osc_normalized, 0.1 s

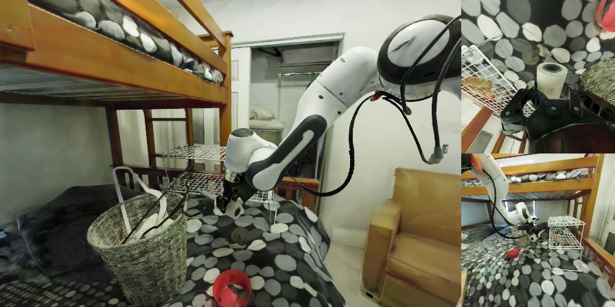R 672 173 189, 38 -7 -92, -30 93 -19, 61. Camera 67 517 556, 85 -49 -20, -51 -86 0

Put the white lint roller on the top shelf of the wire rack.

[-0.011, -0.004, 0.145, -0.017, -0.034, -0.038, 0.54]
